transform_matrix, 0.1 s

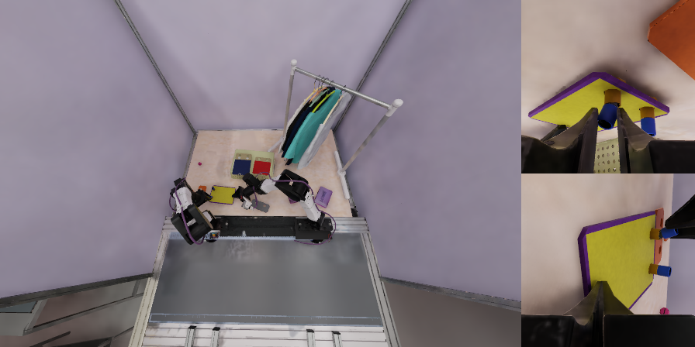R 171 190 19, -41 80 -44, 11 52 85, 0. L 152 346 48, 11 -12 -99, 78 63 2, 18. Camera -164 -15 962, 47 3 -88, 1 -100 -3
right matrix: -0.907 0.113 -0.407 0.171 -0.296 0.517 0.803 0.190 0.301 0.849 -0.435 0.019; gripper: 0.000
left matrix: -0.615 0.780 0.115 0.152 0.772 0.625 -0.117 0.346 -0.164 0.016 -0.986 0.048; gripper: 0.018

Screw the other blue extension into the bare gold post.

right matrix: -0.904 0.130 -0.406 0.170 -0.277 0.545 0.791 0.186 0.325 0.828 -0.457 0.012
left matrix: -0.597 0.789 0.144 0.159 0.778 0.613 -0.136 0.343 -0.196 0.031 -0.980 0.049; gripper: 0.000
